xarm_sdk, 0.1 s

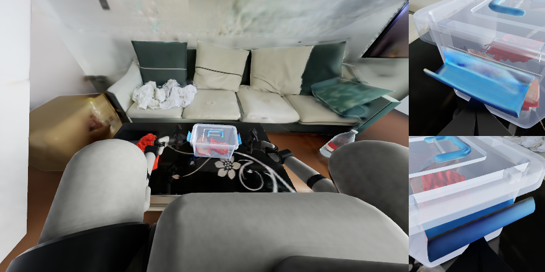R 546 -163 99, 50 81 -31, 85 -52 -1, 0. L 574 155 94, 38 -87 -32, -92 -40 0, 0. Base. Camera 64 58 644, 70 0 -71, -1 -100 0
right.set_servo_cartesian([546.2, -163.1, 99.3, -178.6, -71.9, 57.1])
right.set_gripper_position(0)
left.set_servo_cartesian([573.7, 155.3, 94.2, -179.1, -71.5, -67.4])
left.set_gripper_position(0)
base.move(0.0, 0.0, 0.0)

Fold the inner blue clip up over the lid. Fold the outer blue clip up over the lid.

right.set_servo_cartesian([545.3, -167.2, 109.9, -178.4, -71.6, 56.8])
left.set_servo_cartesian([575.9, 163.0, 106.0, -178.4, -71.3, -67.8])
